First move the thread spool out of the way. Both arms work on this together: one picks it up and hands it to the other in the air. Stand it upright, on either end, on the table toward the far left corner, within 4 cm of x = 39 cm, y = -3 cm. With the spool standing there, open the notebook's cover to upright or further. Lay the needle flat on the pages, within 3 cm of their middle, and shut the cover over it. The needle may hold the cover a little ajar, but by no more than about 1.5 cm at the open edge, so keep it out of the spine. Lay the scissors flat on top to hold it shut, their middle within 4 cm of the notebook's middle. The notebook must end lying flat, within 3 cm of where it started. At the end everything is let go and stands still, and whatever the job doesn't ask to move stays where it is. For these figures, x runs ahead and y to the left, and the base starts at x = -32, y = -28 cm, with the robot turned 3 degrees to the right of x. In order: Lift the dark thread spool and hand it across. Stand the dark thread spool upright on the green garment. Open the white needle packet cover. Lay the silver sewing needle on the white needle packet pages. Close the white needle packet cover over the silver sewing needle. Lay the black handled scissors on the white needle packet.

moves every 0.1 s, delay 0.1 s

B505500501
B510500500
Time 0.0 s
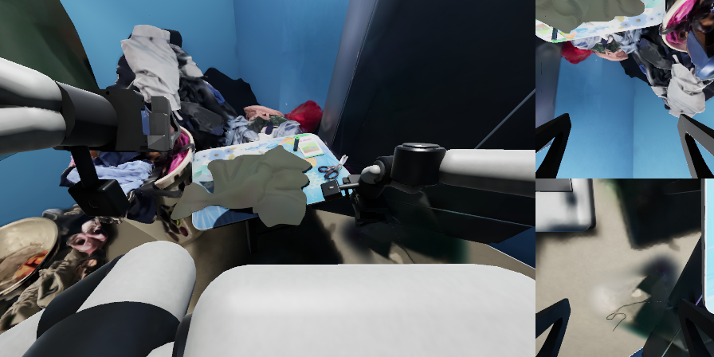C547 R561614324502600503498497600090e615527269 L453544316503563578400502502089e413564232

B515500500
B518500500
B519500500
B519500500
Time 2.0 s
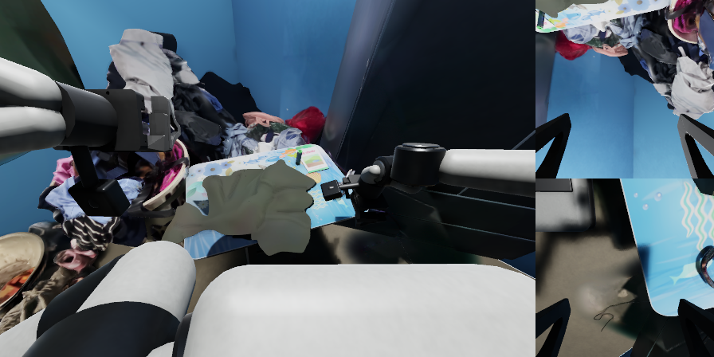C547 R560611325502600503499497600090e614524270 L452541318503563578400502502089e412561233

B519501500
B519501500
B520501500
B520501500
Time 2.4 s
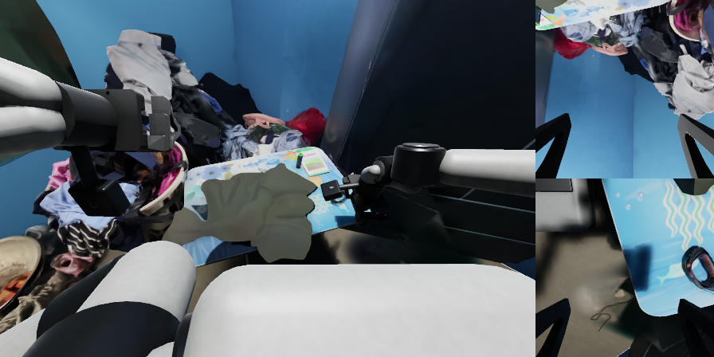C547 R561617322502600503498497600090e615530267 L452547314503563578400502502089e413567229

B520501500
B519501501
B519502500
B519502500
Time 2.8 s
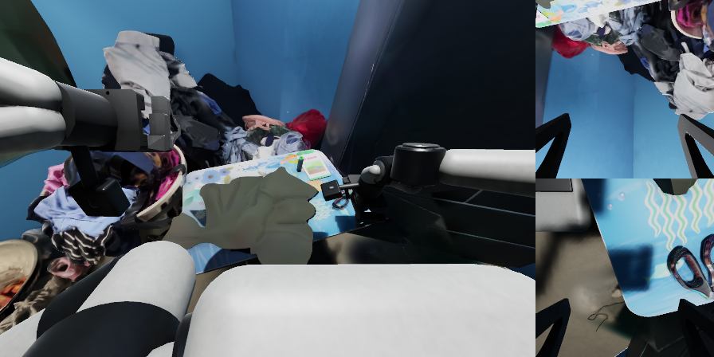C547 R564612325502600503499497600090e617525270 L455542318503563578400502502089e416562233

B519502500
B519501500
B519501500
B519501500
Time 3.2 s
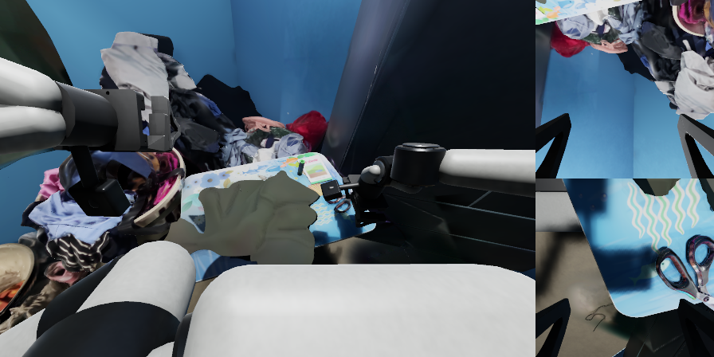C547 R561618320502600503499497600090e614531265 L452548313503563578400502503089e412568229

B519501500
B519501500
B519501500
B520501500
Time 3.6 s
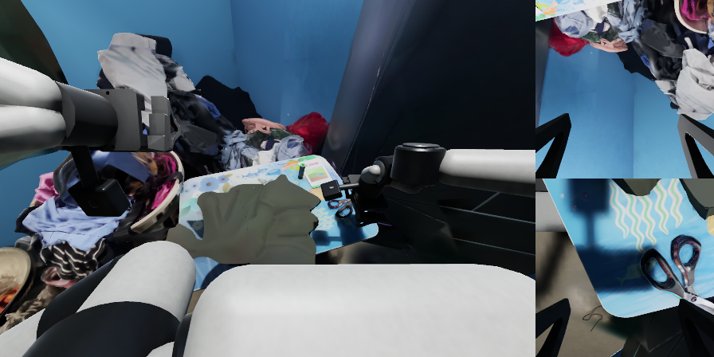C546 R560615326502600503498497600090e614528271 L452545319503563578400502502089e413565234

B520501500
B520501500
B519501500
B519501500
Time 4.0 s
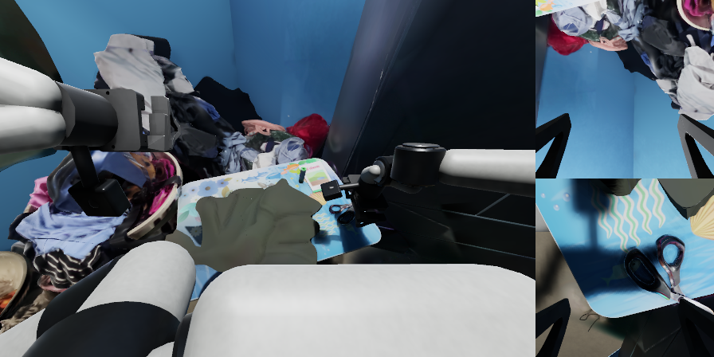C547 R560614324502600503498497600090e614527269 L452544316503563578400502502089e413564232

B519501500
B519501500
B514501500
B509501500
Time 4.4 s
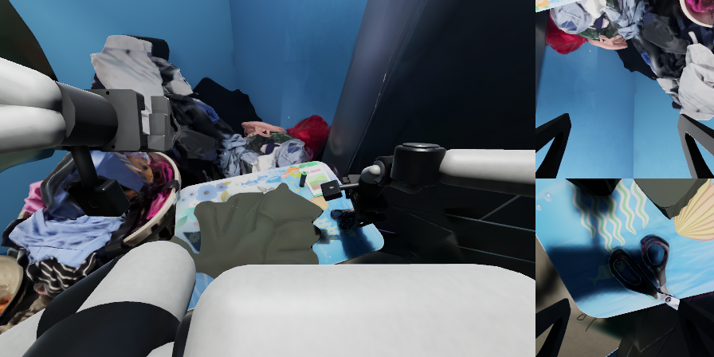C547 R561613325502600503498497600090e615526269 L453543317503563578400502502089e414563232

hold
hold
hold
hold
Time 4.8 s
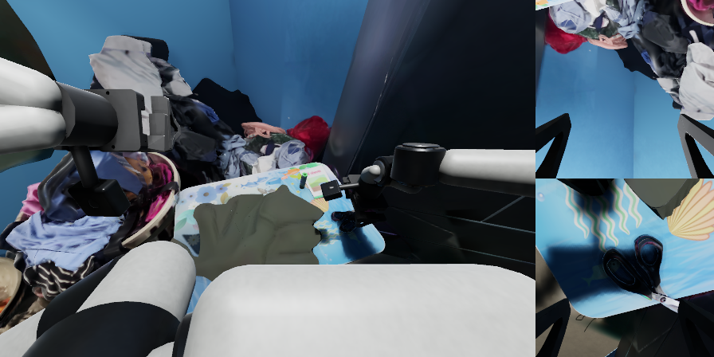C547 R561615325502600503498497600090e616528269 L453545317502563578400502502089e414565233

R498501504501502504500 L500504508499503496500
R496501508502503507500 L500508516498506492500
R495503513503505513495 L500513529498510486500
R493505516503507517495 L500513537498512481500
R497507518504509518493e502497495 L499515540497513479500e495500518
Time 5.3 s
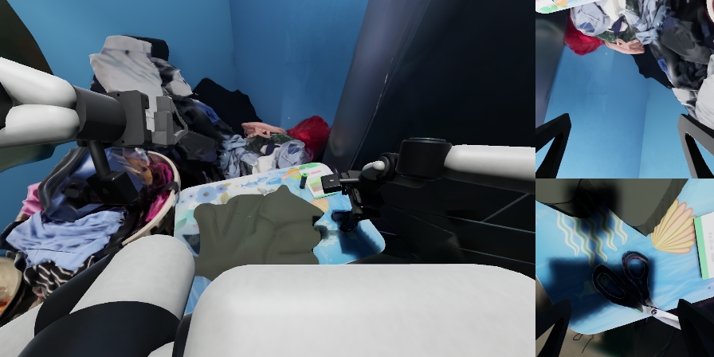C547 R558614330484598508505493600085e617529268 L454552327524565572403521514089e413566237

R495508517503509518500e501497496 L500512539498514480500e495497521
R495503520504509518494 L500515540497514481500
R494500524506508518500 L502513540497514480500
R495506518504508518494 L502508538498512480500
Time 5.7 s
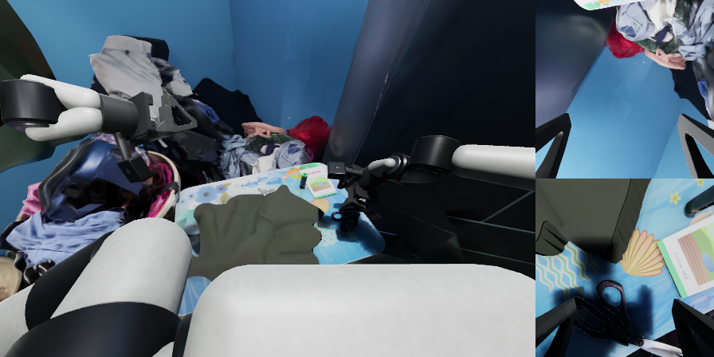C547 R554615337463591515517490598079e618529267 L454560342553558562416546528089e411566245

R495508517503509518500 L504509536497510481500
R494505520504509518494 L512507529492503484500e494476520
R494504520504509518500 L519505523488497486500e491468511
R493506519504508519494 L525507516483493490493
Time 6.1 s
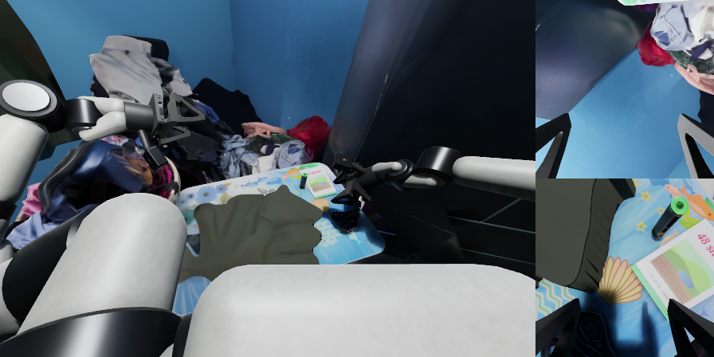C547 R552617345443578526531491595071e619534267 L458565355573545552435571529089e411563256

R491506519504508519500 L526512514480490491494
R492506519503508519494 L527512512480489492493
R491504519504508519500 L530510512481490492500
R492507517503507515494 L530509512481491491494
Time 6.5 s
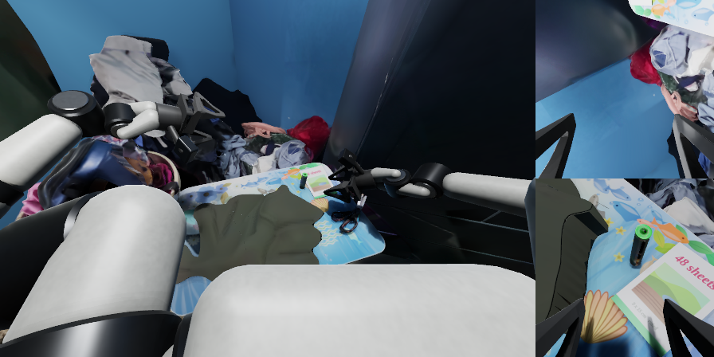C547 R548618354426556538544497590063e618544269 L470572361573549548447584494079e409553260

R490510514502506513500 L530507513482490490500
R489512512501504508495 L531505513482490489495
R489515509501502503500 L533508512481490489500
R492512507 L527505509485493492500
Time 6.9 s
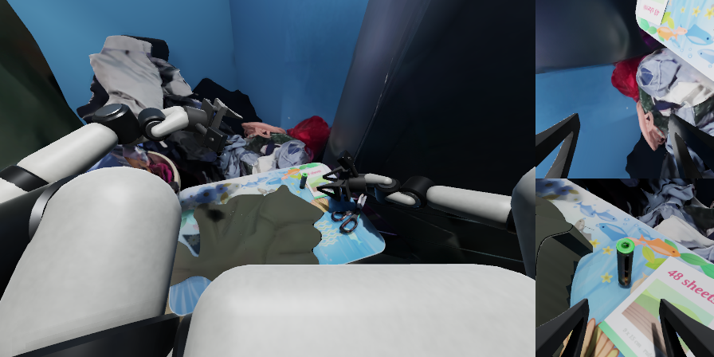C547 R545622358422546542548501588058e617552270 L480577366573552545461585466073e411554264

R495510505 L521501506490495494500e509517509
R498505503 L511498504495498497500e505511505
R500502502 L506499500
R502501502
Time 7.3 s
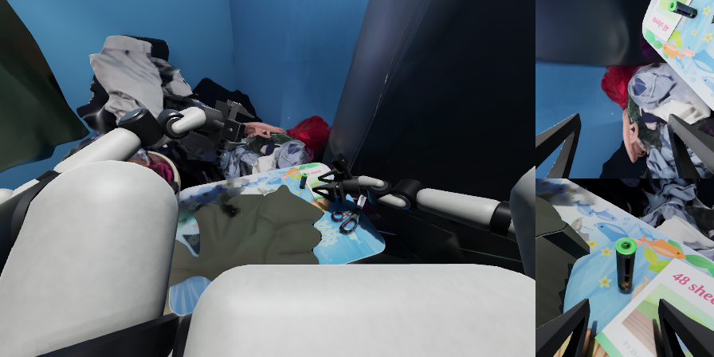C547 R542625359422545543548500588057e615556272 L487578368574552543470583453072e413560268

R502501502
R501501502
R501501501
hold
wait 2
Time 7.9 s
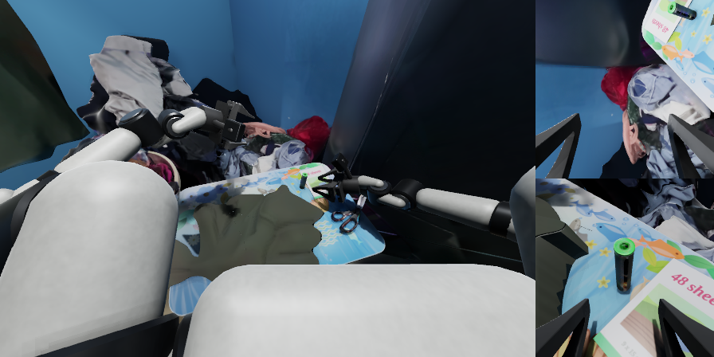C547 R542625360422545543549500587057e615557272 L488578368574552543469583453072e414560268

R497503503500500500495
R492506505499500500495
R483509508499500501489
R477510511500500501492
R479509510500500501491
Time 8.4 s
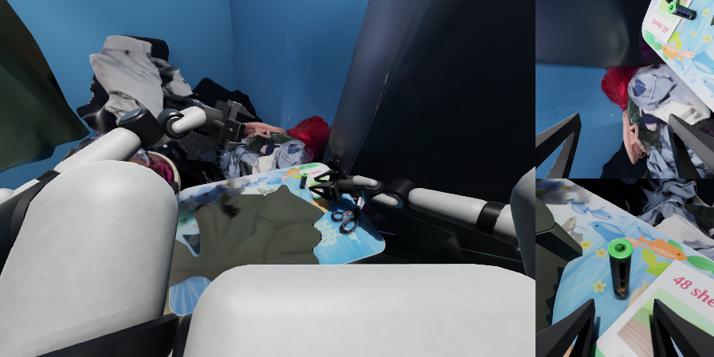C547 R538629363423546543549500587044e613561274 L488578368574552543469583453072e414560268

R482506507500500501495
R488504506500500500480
R492504505500500500483
R495502502500500500478
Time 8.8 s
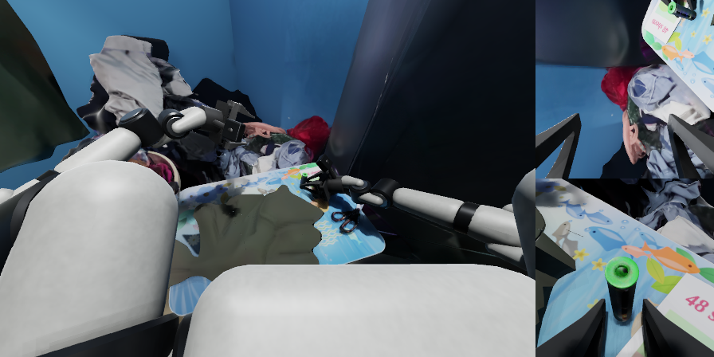C547 R533631365422546543549501587021e609565277 L488578368574552543469583453072e414560268

R498500501500500500488
R500500500500500500491
R500500500500499500492
R499500499500499500492
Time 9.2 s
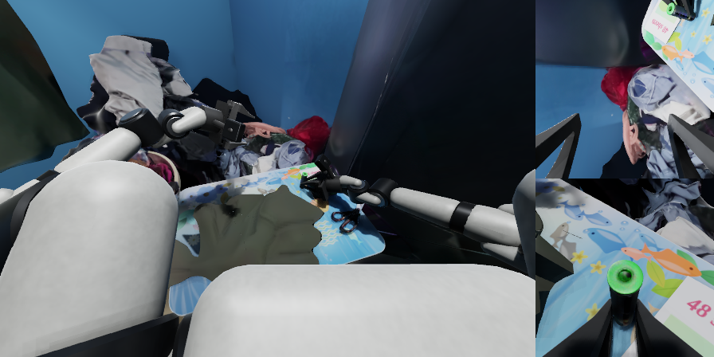C547 R532631366422546543549501587018e609566277 L488578368574552543469583453072e414560268

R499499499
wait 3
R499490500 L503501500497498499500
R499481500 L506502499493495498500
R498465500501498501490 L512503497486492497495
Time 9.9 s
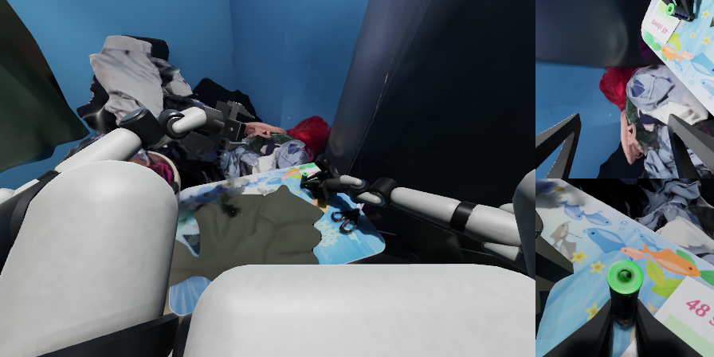C547 R532629365422546543549501587018e610563277 L488579369573553543473581448072e414560268

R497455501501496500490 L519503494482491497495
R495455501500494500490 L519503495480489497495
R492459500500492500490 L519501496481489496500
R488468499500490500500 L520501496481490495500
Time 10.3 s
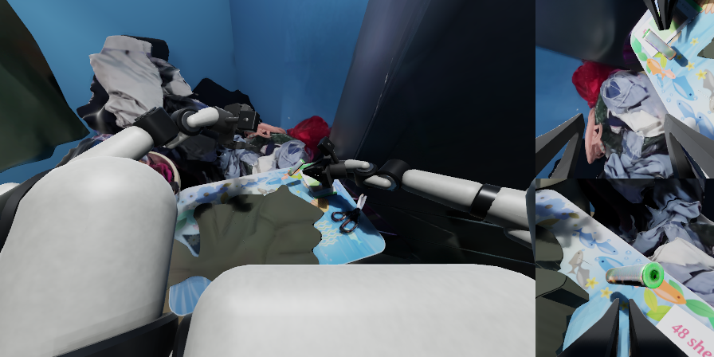C547 R531614366420546539544501590005e612556278 L494581367570560538484566426066e414559270

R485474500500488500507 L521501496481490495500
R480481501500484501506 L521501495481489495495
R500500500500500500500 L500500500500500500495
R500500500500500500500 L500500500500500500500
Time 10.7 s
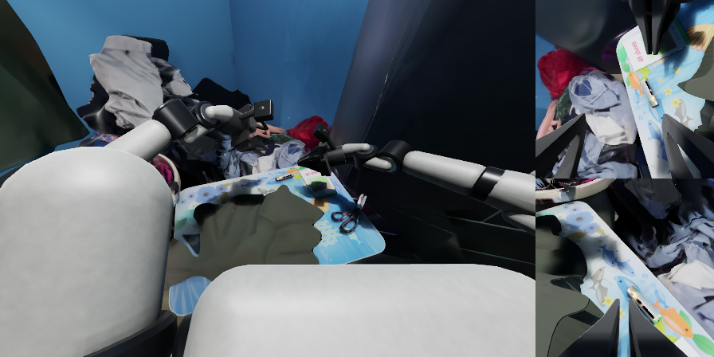C547 R525604366415545527530499595008e611553281 L502581365571563532496548413060e417560274

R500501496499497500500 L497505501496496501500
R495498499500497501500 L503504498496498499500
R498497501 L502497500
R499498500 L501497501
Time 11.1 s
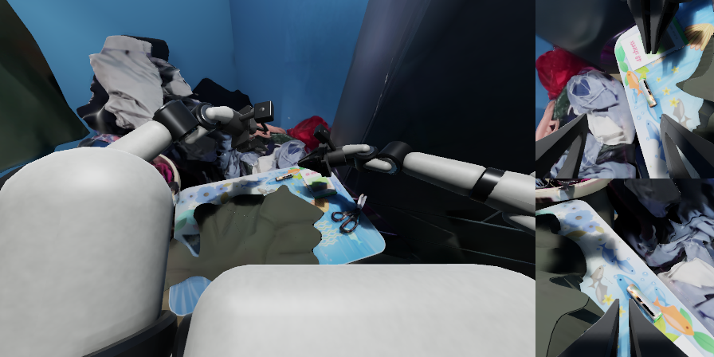C547 R526606365415546525529501596008e611553281 L500584365569565532499544410060e417560274

R499498501 L500498501
R499498501 L500497501
R499498500 L500498501
hold
hold
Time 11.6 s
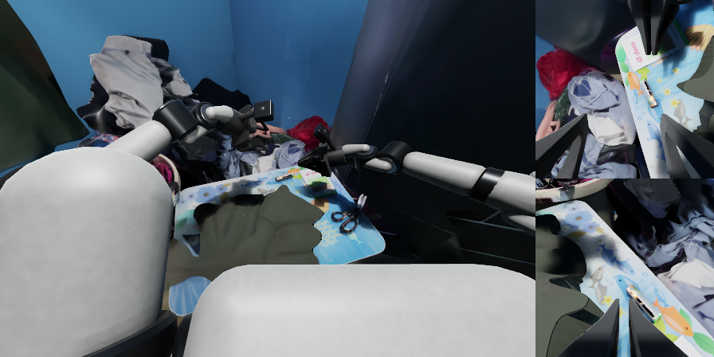C547 R526606365415546525529501596008e610553281 L500583365569565532499545411060e417560274

hold
R499502502500497494500 L496500500498499500495
R498505504500495489500 L492499500496498499495
R495508507500492482509 L487500500493496499500
R494513506500489477509 L482501500491494499500
R492512507501488475511 L479502500489494499500
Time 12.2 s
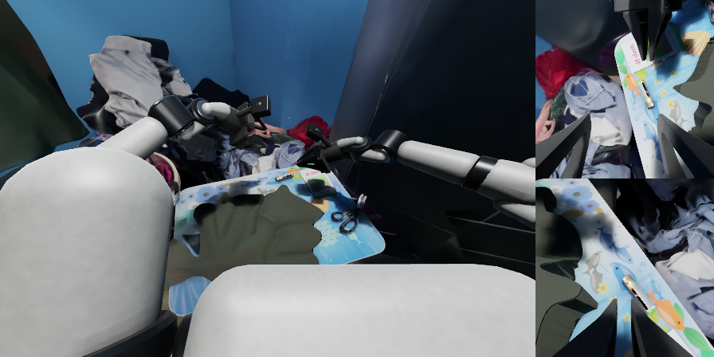C547 R525609367423561519521495598013e608551285 L498582365570565530503539408055e417559274

R492509509501488475507 L479502501490494499500
R492510509501488475510 L480503501490494499500
R493510509501489475507 L480501500490494499500
R493510508501489475511 L483501500492495499500e496488498
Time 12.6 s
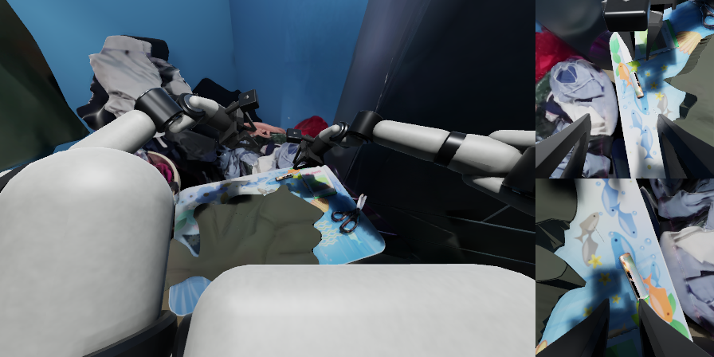C547 R523615370452587509498489599027e596545296 L490582365570567525512524404055e415556272

R492510509501488475508 L487500501494497499500
R492510509501488475510 L492500501497498500500
R492510509501489474507 L497502499
R491509508501489474510 L498502499
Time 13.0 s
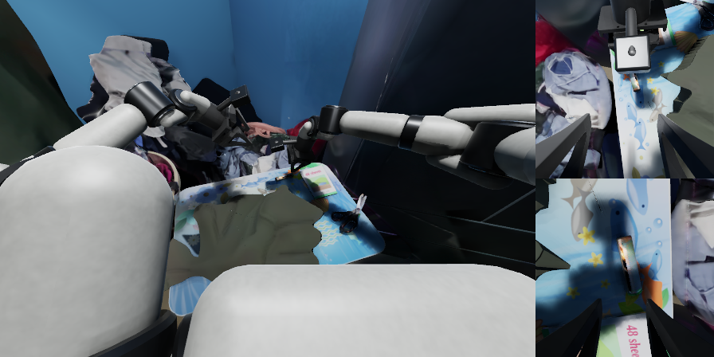C547 R522620374485599505478492597040e581541305 L487581365570567524515520403055e414554272

R491509508501488475507 L498503499
R491506506500491481507 L499503499
R493505505500493486500 L499502500
R497503502500496492500
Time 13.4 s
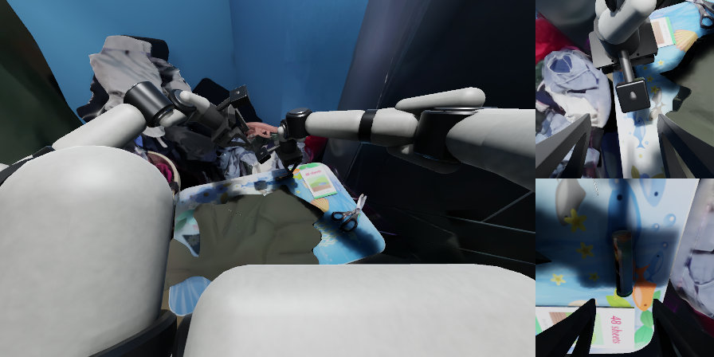C547 R519623377511599506465498594048e567540309 L487581365570567524515519403055e414554272

R500502500500499497500
R502501500
R503500500
R503500500
R503501500
R502501499
R502501499
hold
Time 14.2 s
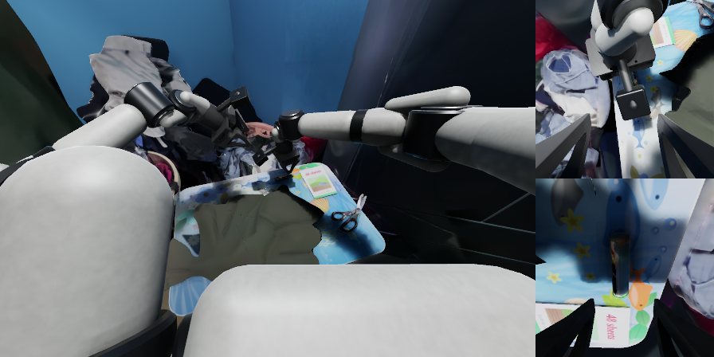C547 R518624377515599507463499593049e564539309 L487582365570567524515519403055e414554272

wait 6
R501503500
R501506500
R502511500
R504516500
R503517499
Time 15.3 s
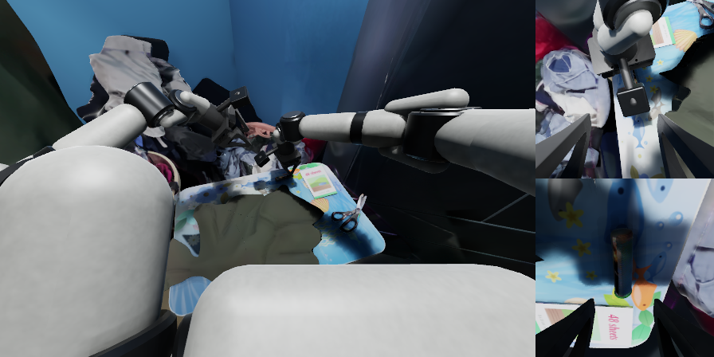C547 R520626377516598506464500593049e564540309 L487582365570567524515519403055e414554272

R500514501
R497508501
R496507501500499501494
R496507502500499501494
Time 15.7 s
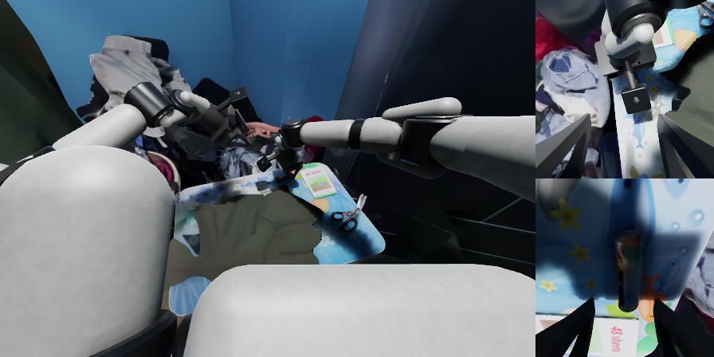C547 R522630376517598505464501593048e564543309 L487582365570567524515519403055e414554272

R496508501
R496505501
R496504502
R496505503
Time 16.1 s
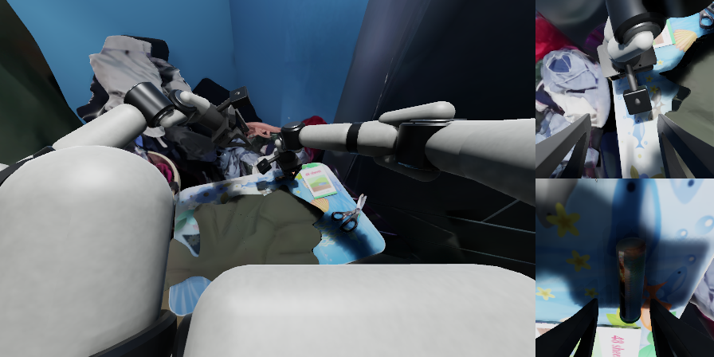C547 R522633376517598504464502593043e563545309 L487582365570567524515519403055e414554272

R496506502
R496504502
R496501502501499501466
R496500503501499501466
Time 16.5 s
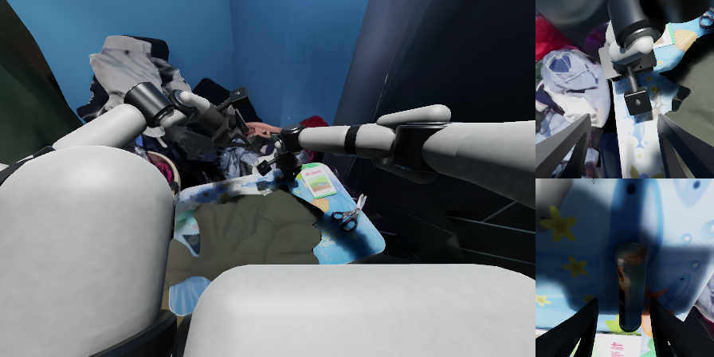C547 R522635376517598504464502593029e562546309 L487582365570567524515519403055e414554272

R496500503501499501480
R496500502501499501491
R497500502501499501491
R497500501501499501491
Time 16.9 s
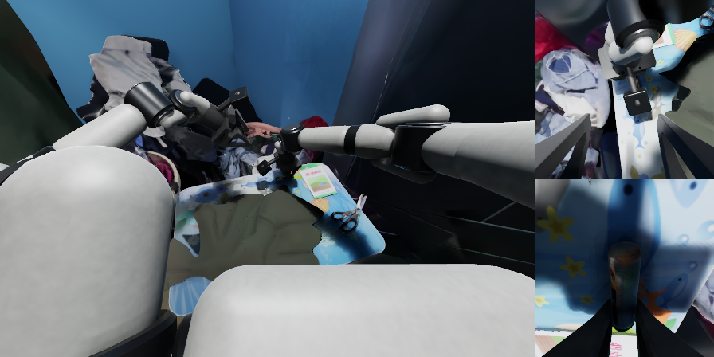C547 R522635377517598505464501593018e562546309 L487582365570567524515519403055e414554272

R498500501
hold
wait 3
R500494499500503502490
R499488499500505505490
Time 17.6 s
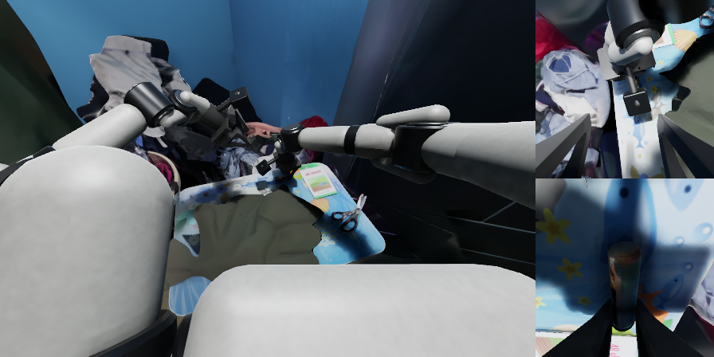C547 R521635376515599505464501593018e563545309 L487582365570567524515519403055e414554272

R500480499499509509490
R503473500499511511490
R505471499500514513490
R504473495499516515490
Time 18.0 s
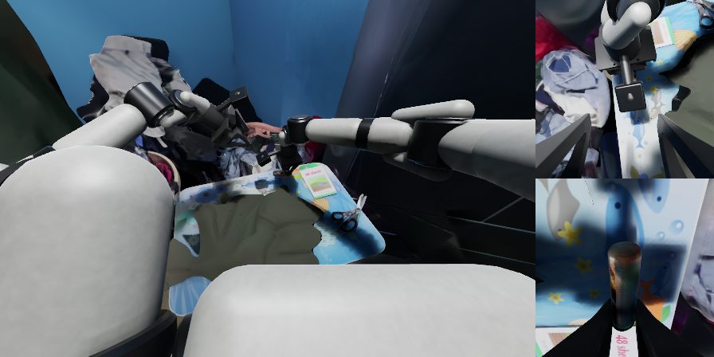C547 R519627375502600503475498597018e569543309 L487582365570567524515519403055e414554272

R504477492498518517490
R505478491498519519490
R505482488498518519490 L504500499499500500500
R506483487497518519490 L508500499498499500500
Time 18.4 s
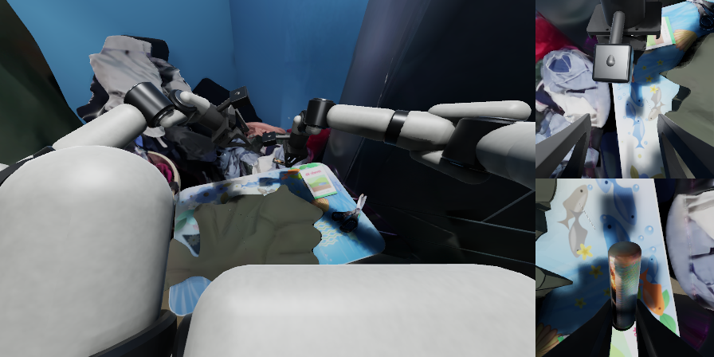C547 R518614373473596505503496600018e584544304 L487582365569568524516518403055e415554273

R505486488498515520490 L515500499497499499500
R504489490500512521490 L521500499497499499500
R505495490502507523490 L524499499497498499500
R503498490503504525490 L524498499498497499500
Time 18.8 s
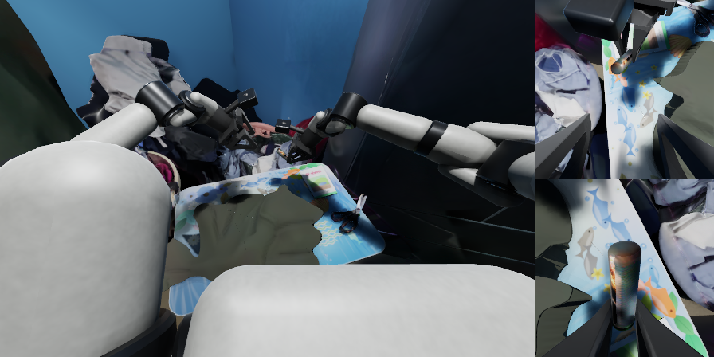C547 R518607370445583513520498598018e597550296 L493584364569569521518511402055e417555276

R504500491504503525490 L525497499498498498500
R503501491504503525490 L526498498497499498500
R501500491504503525490 L525499499497498499500
R501499491504502525490 L524498499497498499500
